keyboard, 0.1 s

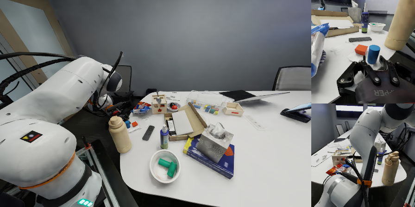R -257 547 558, 77 31 -56, -58 -3 -82, 50. Camera 570, -2 53 85, 100 4 0

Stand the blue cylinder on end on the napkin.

> a3 r3 w2
